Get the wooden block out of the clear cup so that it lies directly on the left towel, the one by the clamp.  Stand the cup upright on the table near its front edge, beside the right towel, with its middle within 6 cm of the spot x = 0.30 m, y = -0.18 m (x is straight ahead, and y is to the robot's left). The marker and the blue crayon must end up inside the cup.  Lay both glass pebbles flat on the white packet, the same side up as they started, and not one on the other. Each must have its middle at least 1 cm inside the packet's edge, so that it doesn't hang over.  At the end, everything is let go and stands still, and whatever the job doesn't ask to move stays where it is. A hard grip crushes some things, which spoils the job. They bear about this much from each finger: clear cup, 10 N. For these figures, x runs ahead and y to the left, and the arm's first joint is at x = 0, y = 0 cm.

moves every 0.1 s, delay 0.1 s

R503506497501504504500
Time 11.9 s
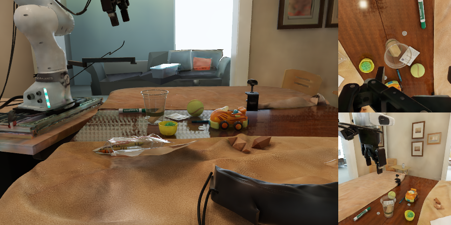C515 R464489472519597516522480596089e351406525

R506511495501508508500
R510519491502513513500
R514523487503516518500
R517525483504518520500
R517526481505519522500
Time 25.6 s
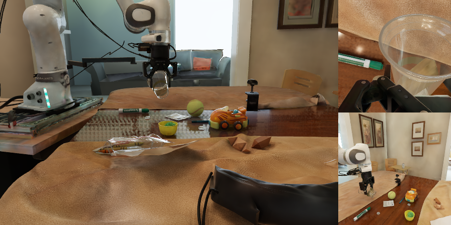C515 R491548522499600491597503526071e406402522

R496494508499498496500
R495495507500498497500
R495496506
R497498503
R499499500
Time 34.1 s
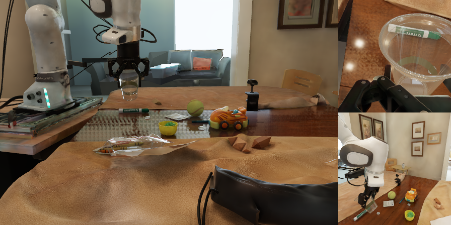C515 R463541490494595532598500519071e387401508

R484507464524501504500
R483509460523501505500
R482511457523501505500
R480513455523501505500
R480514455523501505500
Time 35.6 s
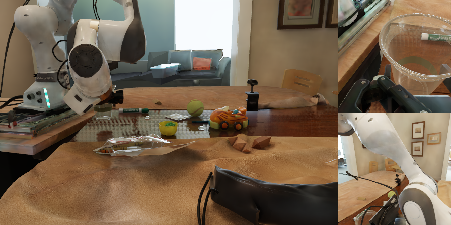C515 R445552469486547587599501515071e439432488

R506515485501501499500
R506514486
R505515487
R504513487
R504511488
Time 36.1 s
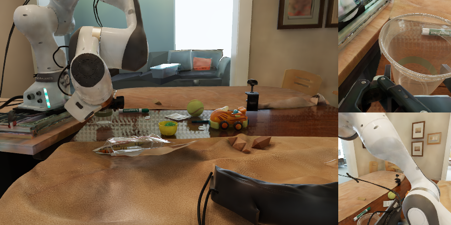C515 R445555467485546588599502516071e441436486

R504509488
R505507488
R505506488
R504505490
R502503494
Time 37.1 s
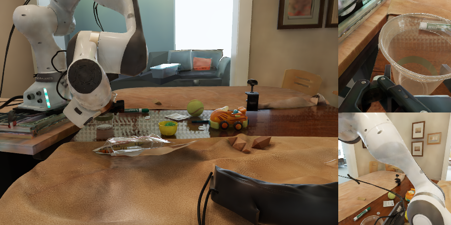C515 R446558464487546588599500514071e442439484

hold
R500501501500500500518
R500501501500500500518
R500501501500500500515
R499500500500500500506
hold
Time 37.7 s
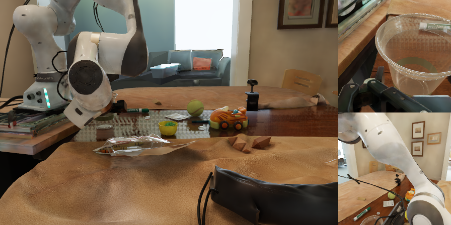C515 R446558465487546588599500514089e442440483

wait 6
R501492487
R503485475
R505477461
R504470454
R510474462495494501500
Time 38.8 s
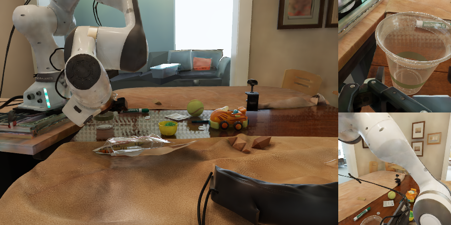C515 R448555458489547588599497514089e441439482

R517481473490489502500
R524490492486484501500
R529495505482482501500
R530498512480481499500
R528498516479481498500
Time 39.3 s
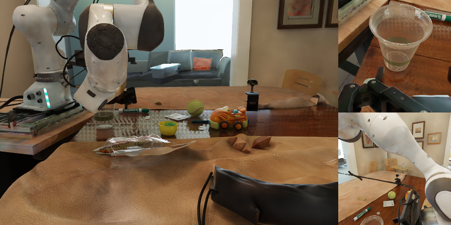C515 R457550449480559578596496527089e440437484

R524498517480482496500
R520497517481484494500
R519497517481484493500
R518497517482484492500
R518497517483484491500
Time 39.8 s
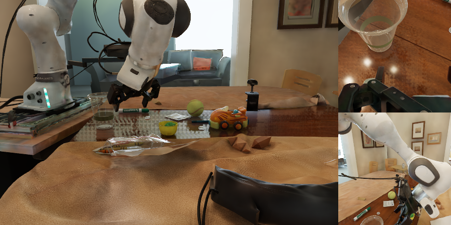C515 R470552452470578554586499550089e441429499

R519497518483483489500
R519497517484483488500
R518497518485482488500
R518497518486481487460
R518498517486481486460
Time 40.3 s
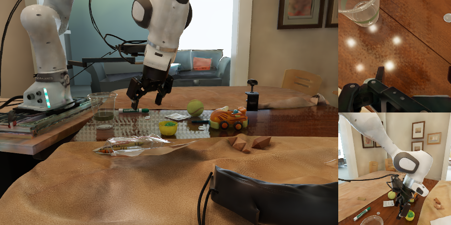C515 R482553456473592529574500567088e437421510

R519498517487481485460
R519498518488481485460
R519498518489480484461
R520499519490480484470
R521499520491480483480
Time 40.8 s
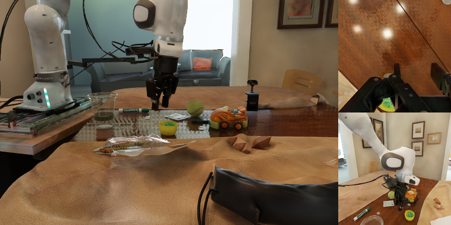C515 R494553459488599507557501582044e431415517

R521499520492480483489
R522499520493480482500
R523499520494480481500
R523499519494480481500
R522499517495481481500
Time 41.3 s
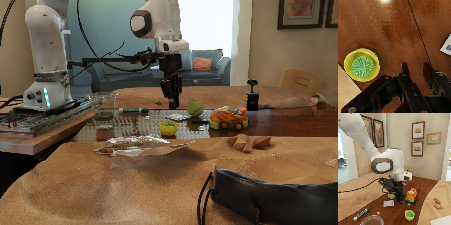C515 R506554464511599495536501593028e428413518

R522498515496481481500
R522498514496481481500
R521497512496481482500
R514496508497485487500
R516496505497487489500
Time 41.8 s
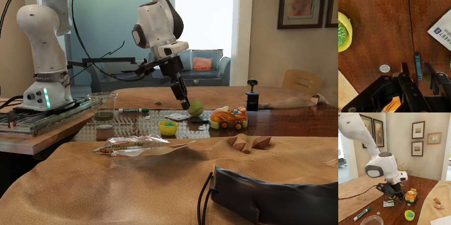C515 R516555469536593496515499599028e428414511

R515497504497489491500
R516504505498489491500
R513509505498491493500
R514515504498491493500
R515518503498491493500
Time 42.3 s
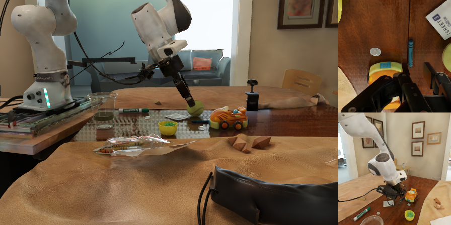C515 R521553472548587500503498600028e427415502

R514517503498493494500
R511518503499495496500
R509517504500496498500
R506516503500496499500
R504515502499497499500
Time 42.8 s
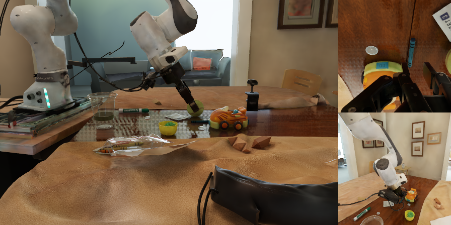C515 R524558472554584502498499600028e430419497

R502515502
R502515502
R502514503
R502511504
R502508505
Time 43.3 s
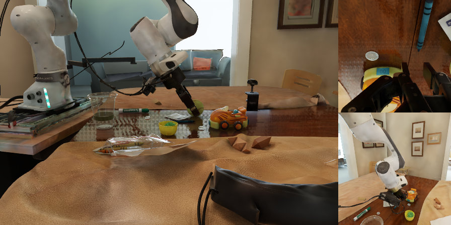C515 R524561471554584502497499600028e433421496

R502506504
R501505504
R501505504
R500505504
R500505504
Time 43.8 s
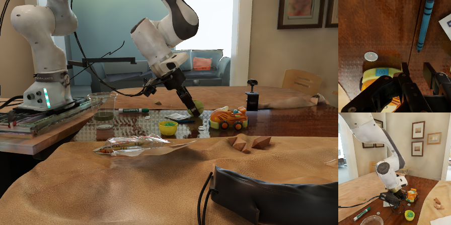C515 R525562472554584502496500600028e433422496

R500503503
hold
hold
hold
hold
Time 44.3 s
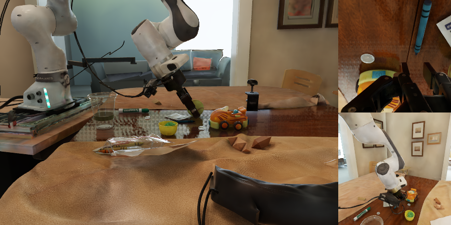C515 R525563473554584502495500600028e434422497

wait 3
R489497500
R479495500
R470495501501499500494
R466494503501499500494
R467492504500499500495
R470491505
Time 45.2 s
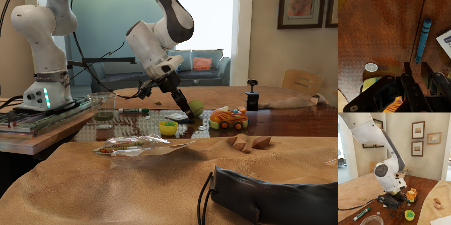C515 R519564472554584502496500600022e433421497

R475491505
R479491505
R482493506
R483494506
R483495506
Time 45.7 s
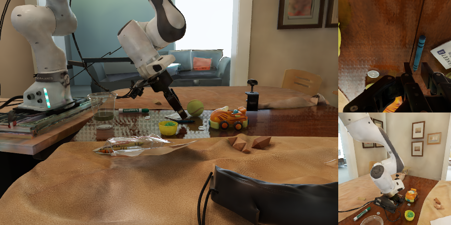C515 R514564472554584502495500600022e430418498

R482496505
R484495505
R487494505
R490494505
R492493505
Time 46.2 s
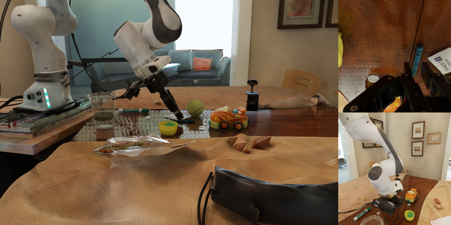C515 R511564472554584502495500600022e429418499

R492494505
R493494504
R495495503
R497497501
hold
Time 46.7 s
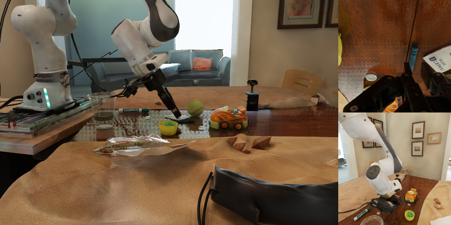C515 R509563473554584502495501600022e427416500

hold
R501502500
R501502500
R501502500
R501502500
R501502500
R501502500
R501502500
R501502500
R501502499
R501502499
R501502499
R502501499
R502501499
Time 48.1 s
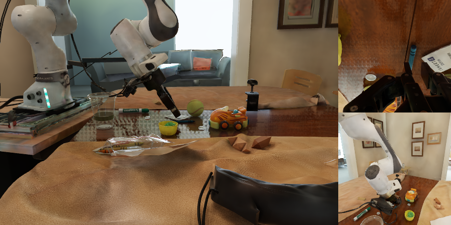C515 R508562473554584503495500600022e427416500

R502500499
R502500499
hold
hold
hold
hold
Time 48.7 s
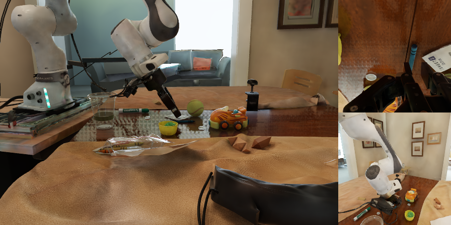C515 R509563473554584503495500600022e427416500

hold
R499505499
R499508499
R499511499
R500509500
R501509500
R501508500
R501509499
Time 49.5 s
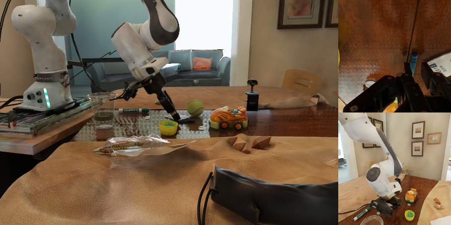C515 R508566473553585503496499600022e429417500

R501508499
R501506499e506503504
R502503499e504502504
R501502500
hold
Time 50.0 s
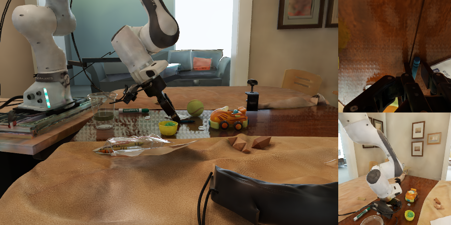C515 R508568473553585503495500600022e431419500

hold
hold
hold
hold
hold
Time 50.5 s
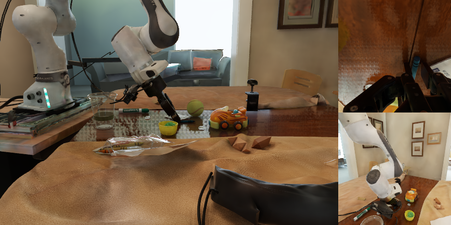C515 R509568473554584502495500600022e431419500

hold
hold
R499502500500500500479
R499502500501500500479
R498502500500500500481
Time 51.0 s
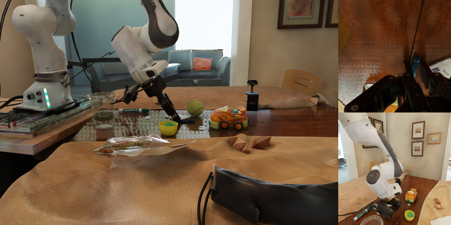C515 R509568473554584502495500600014e431419500

R498502499500500500491
R497502499500500501494
R497502499500500501494
R497502499500500501494
R497502499
R497502499
R497502499
R497502499
R493487498500500503494
R489472498500499506494
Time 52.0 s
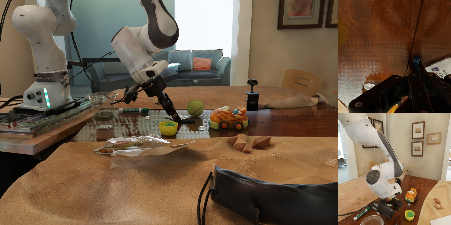C515 R509568473555584503495500600007e431418500

R482459497500499510494
R481452498499500509494
R480445499499501508494
R478446501499501507494
R472448500498501509494
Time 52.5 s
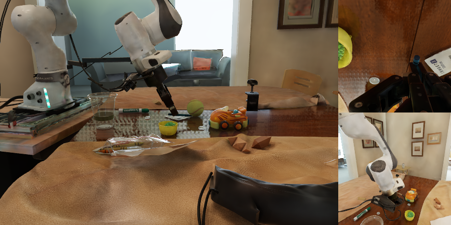C515 R506559471545589505491499600007e424413502

R466453502498501510494
R463453502499501511494
R462457505500501511494
R456455505500501513494
R462461505499501511494
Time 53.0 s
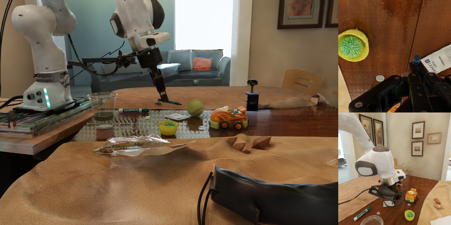C515 R496547468530595503489500599007e410405508

R454456502498501515494
R446454500497500518494
R438451496496500522494
R439454492495500521494
R443458491494500520494
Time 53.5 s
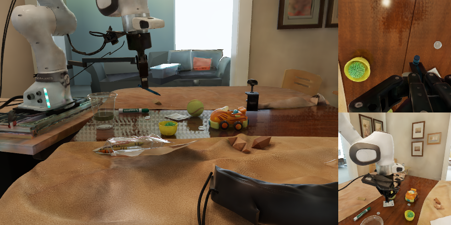C515 R478536468506600504485497599007e394400514

R454465491494500517494
R457470491494500517494
R457474490493500518494
R461476490493500516494
R460478489492499517494
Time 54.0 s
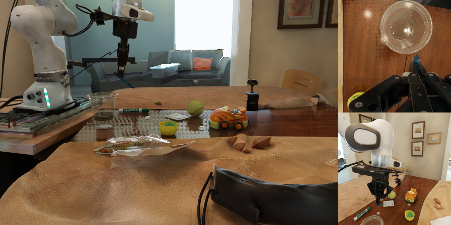C515 R459528465482598501482496598007e385399519

R457478488492499518494
R462480488492499516494
R470496489492500513494
R477513490492500510494
R485516492493501507494
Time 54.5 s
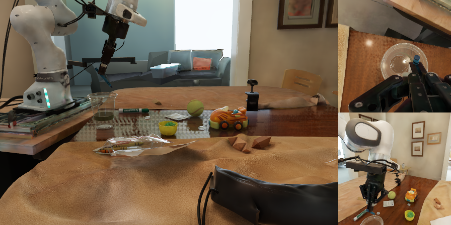C515 R445525463463593497480495598007e385399520

R491527495494501504494
R498533494494501501494
R502529494494501499494
R503528494495501499494
R504524494495501499494
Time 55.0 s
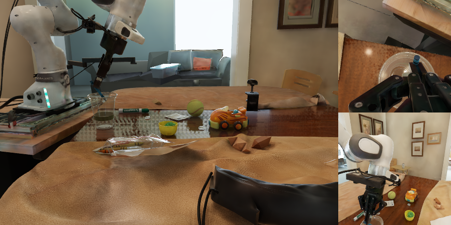C515 R441537463457590496480495598007e392400515

R504521494495501498494
R504517494494501498494
R504512495494501498494
R504509495494501498494
R505507495495500498494
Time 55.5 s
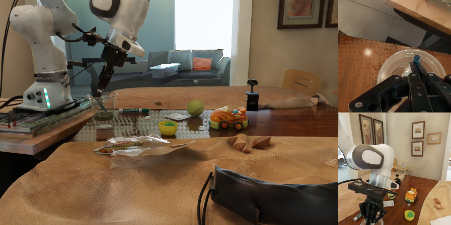C515 R441545462456590496481495598007e398401511

R505507495495500497494
R505507495495500497494
R504507495495501497494
R504505496495501498494
R504502496495501498494
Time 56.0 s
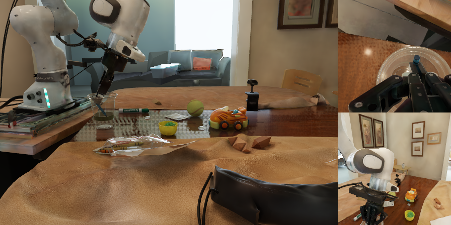C515 R441549462457590496480495598007e400402509

R505499495495501498494
R505497495495500497494
R506496495495500497494
R504496496496500498494
R502496498497501498494
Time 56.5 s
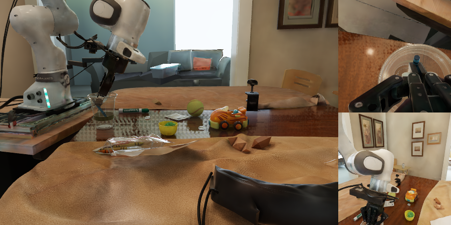C515 R442550461457590494480497598007e401402508

R500496499
R499496500
R498497501
R498498501
hold
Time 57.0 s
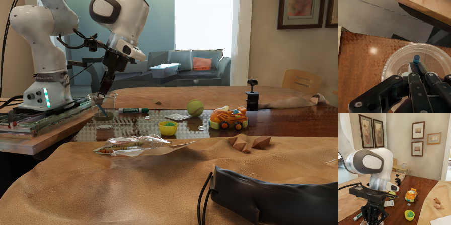C515 R442549461459591492481500598007e400402509

hold
hold
hold
hold
R501501500500499501514
R501501500500499501510
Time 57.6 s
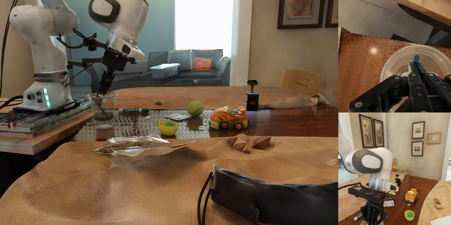C515 R442549461459591492481500598007e399402509

R501501500500500501509
hold
hold
hold
hold
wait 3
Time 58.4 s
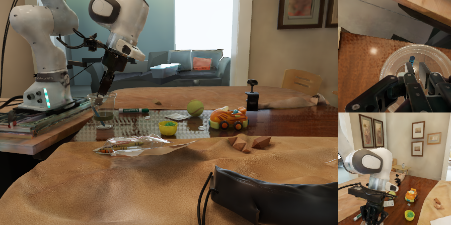C515 R442549461458591492481500598016e399402509

R501485499
R501471499
R505456508
R509445518501501500500
R515456533501502501524
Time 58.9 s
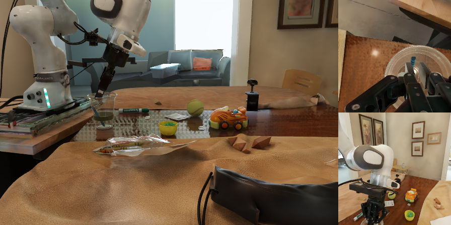C515 R443543461457590491482501598016e398401511

R519471542502502501524
R521487547502503502521
R514496535502503502512
R514504533502504503500
R515510534502505503500
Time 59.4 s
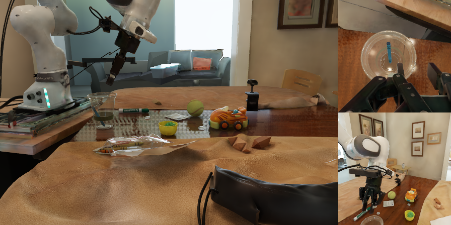C515 R450535473455589491484502599040e394400517

R519515539502506504500
R516512532502505503500
R517514533502505504500
R518515534502505504500
R521517538502506504500
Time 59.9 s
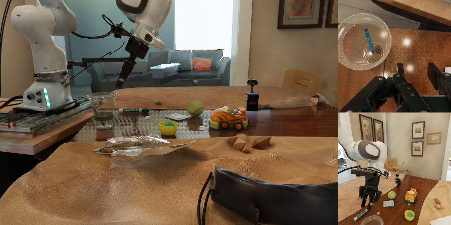C515 R456539485453588492488502599040e401401516

R517513531502505503500
R517515532502505504500
R518516533502505504500
R520518538502506504500
R516514531503505504500
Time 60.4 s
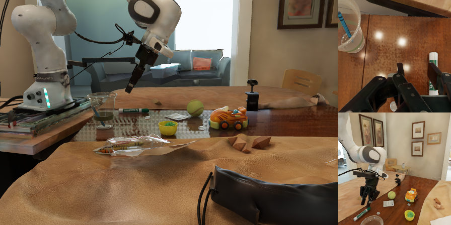C515 R462546496450586494493502600040e410404513

R514517528503505504500
R512518523502504504500
R511519521502504503500
R510518520502504503500
R508515517502503502500
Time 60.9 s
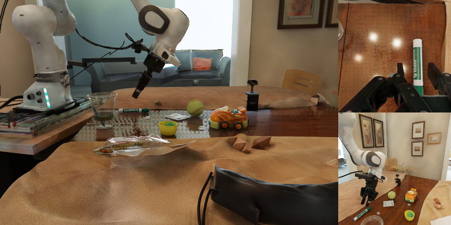C515 R467553505447585497496501600040e419409511

R507513512502503501500
R505512508
R504511506
R504511505
R503511504
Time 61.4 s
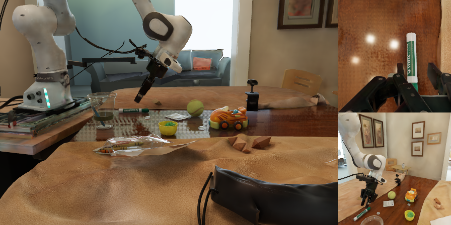C515 R468557508445583498497501600040e425412509

R503512504
R503510503
R503507502
R503504501
R503503500
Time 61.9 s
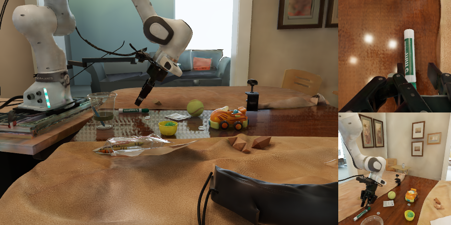C515 R468560509445583499498500600040e427413508

R503502500
R502502500
hold
hold
hold
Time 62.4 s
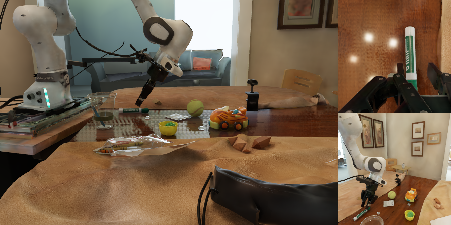C515 R469561509446584499498500600040e427413509

hold
hold
hold
hold
hold
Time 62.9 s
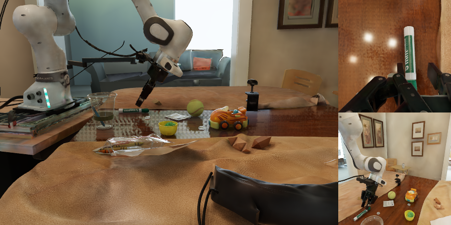C515 R469561509446584499499500600040e427414509

R499506499
R498513499
R498519499
R497521498
R498517498
R499512497
R500506496
